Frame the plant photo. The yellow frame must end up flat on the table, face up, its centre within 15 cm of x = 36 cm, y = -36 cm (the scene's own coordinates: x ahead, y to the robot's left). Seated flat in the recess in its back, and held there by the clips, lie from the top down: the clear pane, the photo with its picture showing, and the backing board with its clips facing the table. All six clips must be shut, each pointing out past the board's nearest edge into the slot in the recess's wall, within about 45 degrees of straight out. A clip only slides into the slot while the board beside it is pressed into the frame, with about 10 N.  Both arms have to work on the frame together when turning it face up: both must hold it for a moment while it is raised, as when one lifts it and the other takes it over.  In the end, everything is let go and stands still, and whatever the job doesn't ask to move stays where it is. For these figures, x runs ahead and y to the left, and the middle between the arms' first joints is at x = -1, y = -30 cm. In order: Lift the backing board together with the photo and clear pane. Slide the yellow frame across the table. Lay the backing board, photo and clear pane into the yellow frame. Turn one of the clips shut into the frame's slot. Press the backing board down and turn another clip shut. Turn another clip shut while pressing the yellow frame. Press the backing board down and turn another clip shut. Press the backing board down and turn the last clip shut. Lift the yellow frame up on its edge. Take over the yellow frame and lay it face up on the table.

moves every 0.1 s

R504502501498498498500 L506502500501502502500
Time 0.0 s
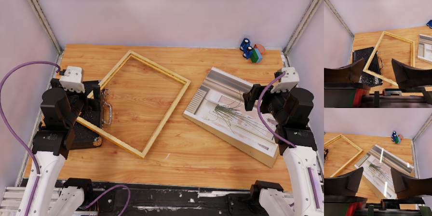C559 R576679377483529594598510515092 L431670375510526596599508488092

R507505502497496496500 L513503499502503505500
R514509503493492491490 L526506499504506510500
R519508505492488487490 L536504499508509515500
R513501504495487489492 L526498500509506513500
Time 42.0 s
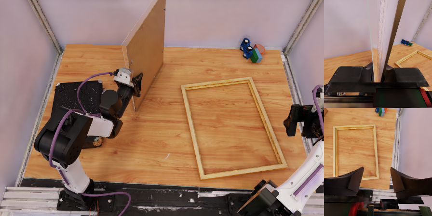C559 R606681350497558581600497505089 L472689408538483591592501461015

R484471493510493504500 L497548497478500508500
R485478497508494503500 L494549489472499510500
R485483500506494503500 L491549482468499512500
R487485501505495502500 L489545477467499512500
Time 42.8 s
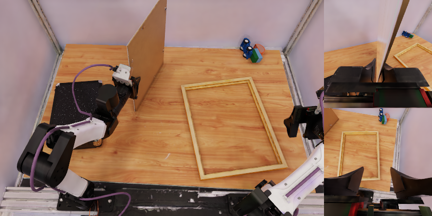C559 R603675348493551586600498510089 L471689403539502592592501461015

R496495500 L495548494482499506485
R498500501 L495545495484499506485
L495545495484499506492
R500502501 L497544494484500505495
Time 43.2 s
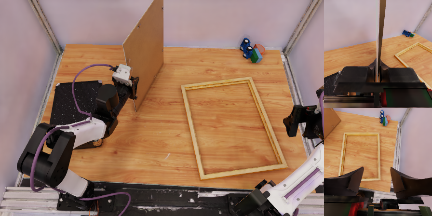C559 R602673349492550586599499511089 L470690403539503592592501461006

R501502501 L497541495485500505495
R502502500 L498537495486500505495
R502501500 L499524497491500503495
L499510500496500501495
L500495501500500499495
L501481503504500498495
L501481503504500498495
L501471502505500496495
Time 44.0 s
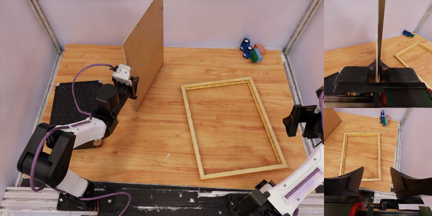C559 R602673349491550586599499511089 L470690403539503592592501461006

L502462501507500494495
L503447500509500491495
L504434499511500489495
L504420498514501487495
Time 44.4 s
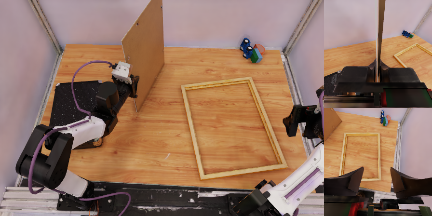C559 R602673349491550586599499511089 L470688403538505592592498462006

L503423499516500488495
L501428499517500489495
L501432499518500491495
L504425497517501486495
